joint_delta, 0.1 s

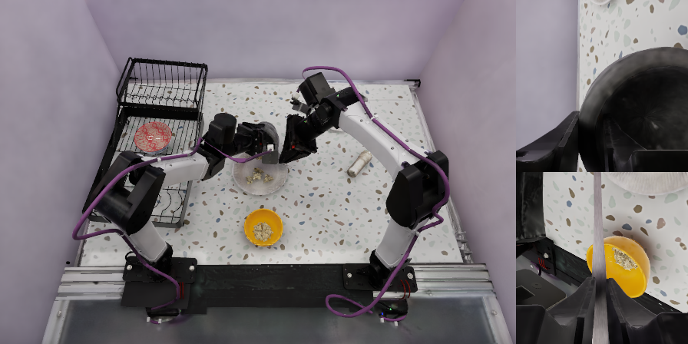R joints 30 102 93 -60 -28 32, 273 -26 184, 2 56 -83, 7 -83 -56, 10. L joints -31 93 47 26 21 71, 389 32 154, 56 -77 -32, -53 -3 -84, 17. Camera -195 32 942, 49 1 -87, 4 -100 1

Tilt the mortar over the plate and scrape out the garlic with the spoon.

R518419417512514532490 L502497501562494500483
